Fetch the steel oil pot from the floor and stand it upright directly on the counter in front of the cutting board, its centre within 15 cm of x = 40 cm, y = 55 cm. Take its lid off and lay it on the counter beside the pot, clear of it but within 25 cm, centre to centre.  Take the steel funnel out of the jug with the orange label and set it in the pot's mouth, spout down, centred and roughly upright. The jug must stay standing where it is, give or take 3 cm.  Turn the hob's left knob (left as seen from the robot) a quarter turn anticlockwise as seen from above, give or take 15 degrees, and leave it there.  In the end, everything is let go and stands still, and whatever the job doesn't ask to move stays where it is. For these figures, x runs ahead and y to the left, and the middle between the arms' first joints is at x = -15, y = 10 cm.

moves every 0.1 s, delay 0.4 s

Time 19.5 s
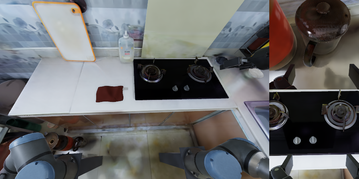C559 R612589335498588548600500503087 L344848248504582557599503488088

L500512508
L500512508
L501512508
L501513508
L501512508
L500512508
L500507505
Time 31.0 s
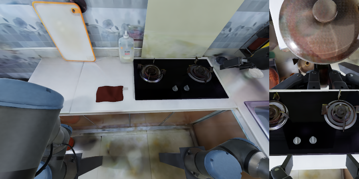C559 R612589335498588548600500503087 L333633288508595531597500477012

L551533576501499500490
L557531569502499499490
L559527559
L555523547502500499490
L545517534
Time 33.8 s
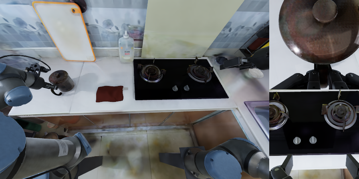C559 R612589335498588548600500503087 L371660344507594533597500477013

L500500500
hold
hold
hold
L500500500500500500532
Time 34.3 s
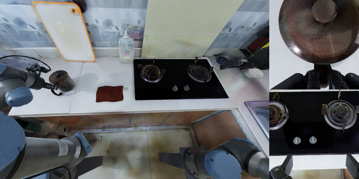C559 R612589335498588548600500503087 L371660344507594533597501477013

L500500500500500500532
L500500500500500500532
L500500500500500500521
L500500500500500500508
hold
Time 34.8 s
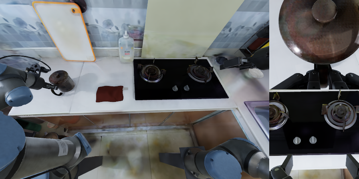C559 R612589335498588548600500503087 L371660344507594533597500477029

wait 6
L499491497
L498481493
L499465498497500501500
L501456505493500502500
L505455522486500504500
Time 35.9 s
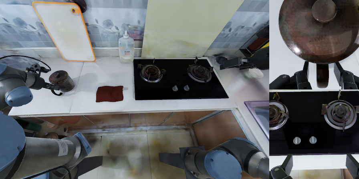C559 R612589335498588548600500503087 L371660344507594533597500477044

L507461533482500504500
L509470538482500504500
L508474533484500504500
L507481524488500503500
L505484520490500502500
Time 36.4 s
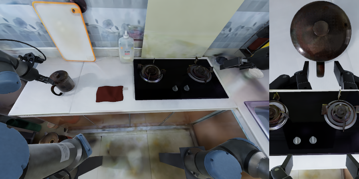C559 R612589335498588548600500503087 L372642349504598519597501477044

L502493510494500501500
L501497505
hold
hold
hold
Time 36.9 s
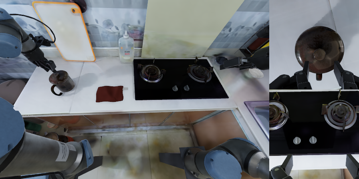C559 R612589335498588548600500503087 L374633360499600500597501477044

hold
L500505501
L500511501
L499515501
L500516501
L499516501
L500516501
L500515500
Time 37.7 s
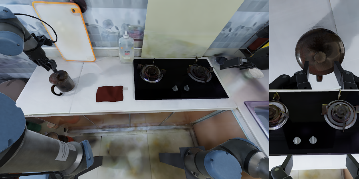C559 R612589335498588548600500503087 L374636360499600499597501477044

L500515500
L500514500
L500513500
L500507499500500500460
L500504499500500500460
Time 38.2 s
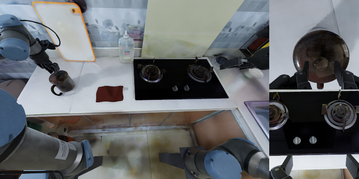C559 R612589335498588548600500503087 L374643361499600499597501477044

L500501499500500500460
L500500500500500500473
L500500500500500500477
L500500500500500500477
L500500500500500500477
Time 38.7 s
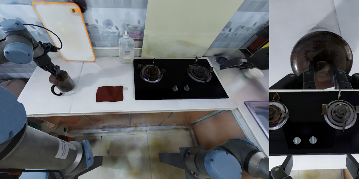C559 R612589335498588548600500503087 L374646361499600499597501477024

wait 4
L498490500
L496480499
L482468499
L469464498
L454462498
L449463497
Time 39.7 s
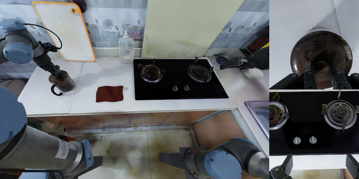C559 R612589335498588548600500503087 L374643361499600499597500477024

L450467497
L456471497
L466478497
L472482498
L485491499
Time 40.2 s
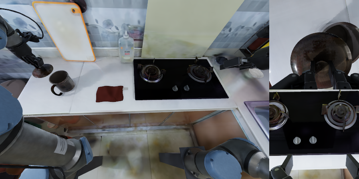C559 R612589335498588548600500503087 L356627360499600499597501477024

L493495500
hold
hold
L495511502
L484541505
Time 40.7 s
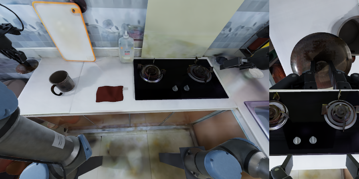C559 R612589335498588548600500503087 L345620359499600499597501477024

L472579506
L467607503
L471613496500500499490
L480600491
L489568490
L496532494
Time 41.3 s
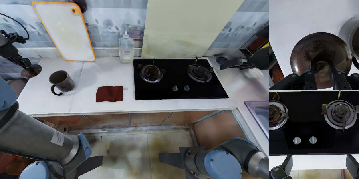C559 R612589335498588548600500503087 L337643361499600500597501477024

L499508498
hold
hold
hold
L500503500
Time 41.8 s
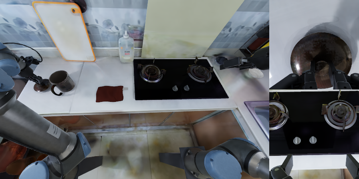C559 R612589335498588548600500503087 L332671358500600500597500477024

L500505500
L499507499
L500506499
L500505499
L500503500
L500502500500500500521
L500501500500500500521
L500500500501500500521
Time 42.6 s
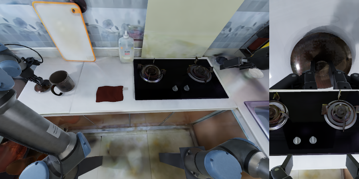C559 R612589335498588548600500503087 L332673358500600500597500477024

L500500500500500500513
hold
hold
hold
hold
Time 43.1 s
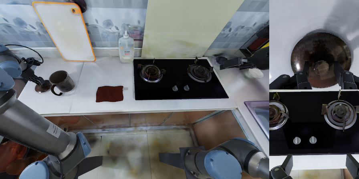C559 R612589335498588548600500503087 L332674358500600500597500477044

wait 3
L500490500
L500481499
L499464491
L497456484
L494453468
L492458457
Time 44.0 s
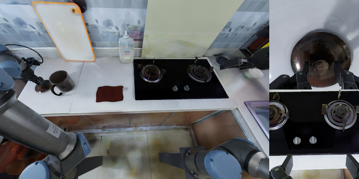C559 R612589335498588548600500503087 L332671358500600499597500477044

L492462448
L492463447
L492464447
L492464447
L492464448
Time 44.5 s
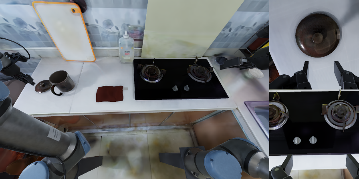C559 R612589335498588548600500503087 L329652344500600500597500477044

L492464448
L493468453
L494471458
L496478467
L496482473
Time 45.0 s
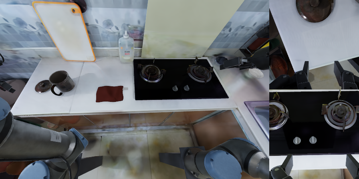C559 R612589335498588548600500503087 L326636320500600500597500477044

L497489486
L498495494
hold
hold
hold
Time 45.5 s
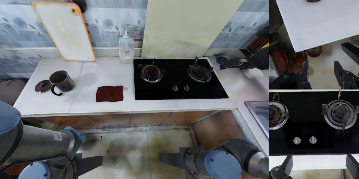C559 R612589335498588548600500503087 L324626306500600500597500477044

L499501499
L494506499501501499500
L488514498501503498500
L480524498502504498500
L475532496502506498500
L469539494503507497500
L465546491503508496500
L462554487504509496500
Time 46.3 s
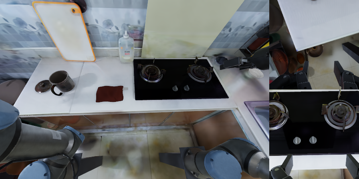C559 R612589335498588548600500503087 L320630305501600501597499474044

L461561483505510497500
L461566478506511497500
L462571474507512497500
L464575470508513497500
L468579466509513498500
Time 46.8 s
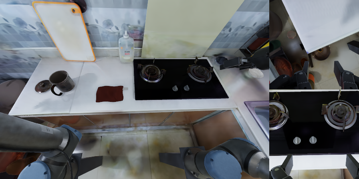C559 R612589335498588548600500503087 L304651301506600506592497462044

L473582462510513499500
L479584459510513500500
L485584457511513502500
L492583457511513503500
L500581457511513504500
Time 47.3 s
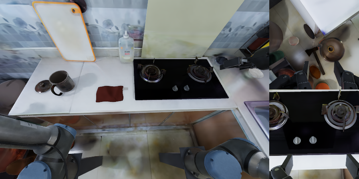C559 R612589335498588548600500503087 L288685287511598517583500444044

L507579458511513505500
L513575460512513506500
L518571463512512507500
L522565467511512509500
L527560471510511510500
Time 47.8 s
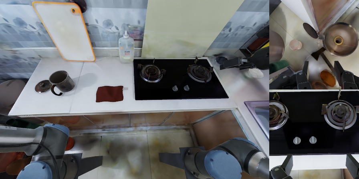C559 R612589335498588548600500503087 L284722267511594531569515429044

L529554476510511511500
L531548481509509511500
L531542485509509511500
L531536489507508511500
L529531493507507512500
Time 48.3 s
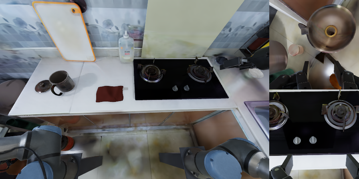C559 R612589335498588548600500503087 L294751252505589545551536422044

L527525496506506512500
L525521498505505511500
L522516500504505510500
L520513502503504509500
L516509502503503508500
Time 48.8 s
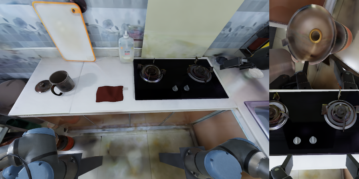C559 R612589335498588548600500503087 L307767247495583555533553422044

L512507502502502506500
L509504502501502504500
L506503502
L503501502
hold
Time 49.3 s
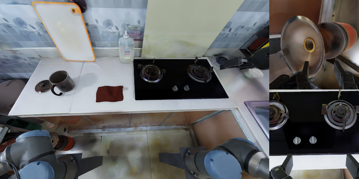C559 R612589335498588548600500503087 L315773247487579559520561423044

hold
hold
hold
L500505503500500501487
L499509506500500501487
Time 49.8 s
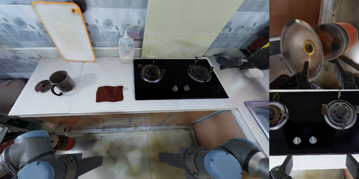C559 R612589335498588548600500503087 L316773247486579560518561423044

L498513509500500501487
L497513509
L498513509
L497513508500500501500
L498513508
L497513508
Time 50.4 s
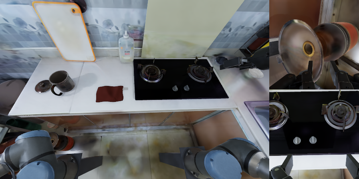C559 R612589335498588548600500503087 L316777250486579559518561423031

L498512508
L498511508500500501500
L499507505500500501470
L499503502500500501470
L499500500500500500470
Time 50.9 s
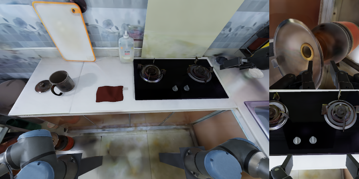C559 R612589335498588548600500503087 L314783254485579559517561423031

L500500500500500500486
hold
hold
hold
hold
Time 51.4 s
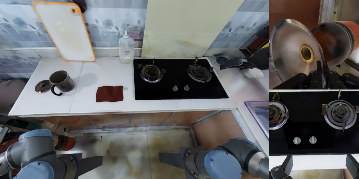C559 R612589335498588548600500503087 L314785255485579559517561423004

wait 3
L500493500
L500485500
L499477500
L499475500
L499470500500500499497
L499466500
L499468500501500498497
L500473500
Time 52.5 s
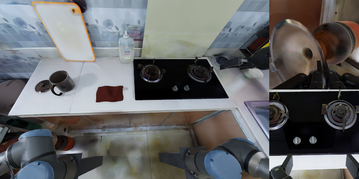C559 R612589335498588548600500503087 L314778255484579559516561423004

L500484500
L499493500
L499499500
hold
hold
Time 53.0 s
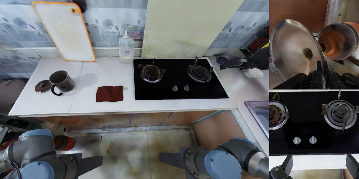C559 R612589335498588548600500503087 L314766255486579560518561423004

hold
L499489499
L499479498
L499462495
L499452493
L498441492
L497438492
L497435493
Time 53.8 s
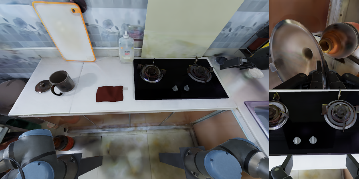C559 R612589335498588548600500503087 L314757254486579560518562423004

L498436493
L498435494
L498436495
L498435496
L498435497
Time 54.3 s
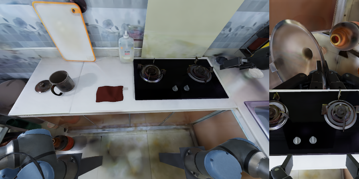C559 R612589335498588548600500503087 L313731251486579560518562423004

L499435498
L499435499
L501436503
L503435506
L507437512
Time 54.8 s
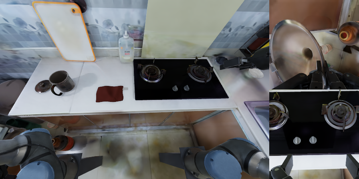C559 R612589335498588548600500503087 L312699249486579560518562423004

L510437515
L514441522
L516442525
L520447531
L522449533
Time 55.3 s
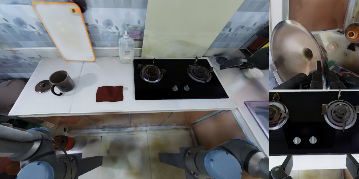C559 R612589335498588548600500503087 L315673253486579560518562423004

L525453538
L526455539
L527456541
L527457540
L527457541
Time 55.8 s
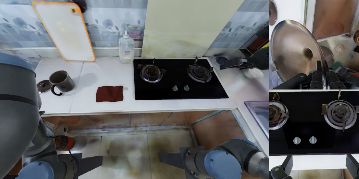C559 R612589335498588548600500503087 L324649267486579560518562423004

L528457540
L528457541
L528457540
L525461537
L522465532
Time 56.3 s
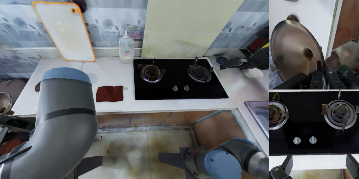C559 R612589335498588548600500503087 L337629285486579560518562423004

L517473525
L514477521
L507487511
L503494505
hold
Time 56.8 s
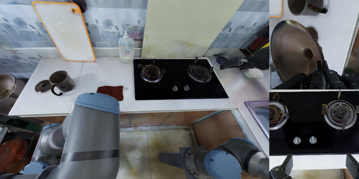C559 R612589335498588548600500503087 L348613301486579560518562423004

hold
L500501502
L502504508498500499497
L505509517497501499497
L510513527496501498497
L515516537496501499497
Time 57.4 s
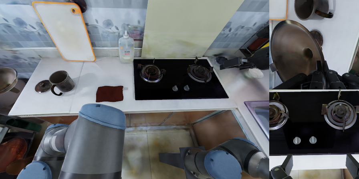C559 R612589335498588548600500503087 L350610304486579560518562423004

L521517545496501500497
L527517551
L534515554500500501497
L540514554502499500497
L543512549503499500497
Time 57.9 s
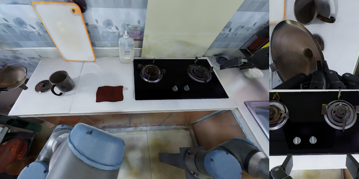C559 R612589335498588548600500503087 L355615317487582556517557420004

L542509542504499500497
L536506532504499500497
L524504520503499500497
L510503508
L502502502
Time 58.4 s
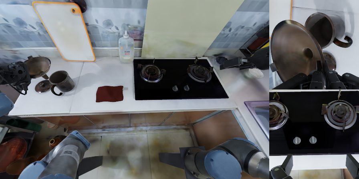C559 R612589335498588548600500503087 L374620341486580559517560422004

hold
hold
hold
L500506500
L500511500
